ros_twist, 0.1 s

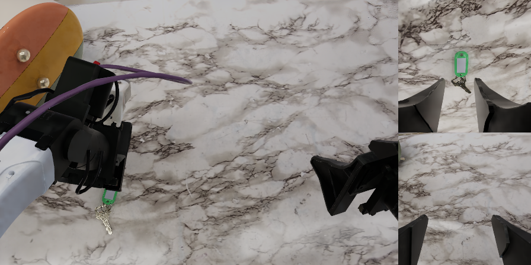R 327 -205 192, 92 29 -27, 23 -94 -23, 89. L 372 139 58, 24 -11 -96, -26 -96 4, 41. Camera 142 0 754, 38 -2 -92, -10 -99 -2

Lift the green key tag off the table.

right_twist: {linear: {x: 0.000, y: 0.000, z: 0.000}, angular: {x: 0.00, y: 0.00, z: 0.00}}
right_gripper: {position: 0.089}
left_twist: {linear: {x: 0.021, y: -0.009, z: -0.029}, angular: {x: 0.09, y: 0.13, z: -0.04}}
left_gripper: {position: 0.038}
